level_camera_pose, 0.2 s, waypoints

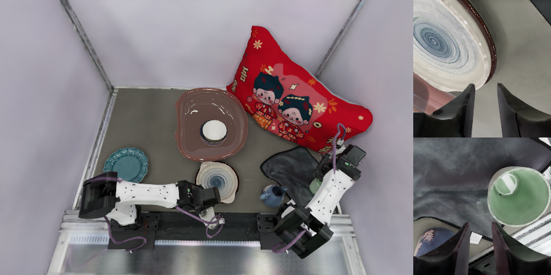R 475 832 302, 26 88 40, 82 2 -57, 25. L -11 907 247, 27 93 24, -72 36 -59, 25. Camera 977, 2 87 50, 100 -2 0
R619708326526588540582502443025 L497727312527593524428536441025

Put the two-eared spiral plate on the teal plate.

R619709326527588540582501442026 L497727312526593524428536441025
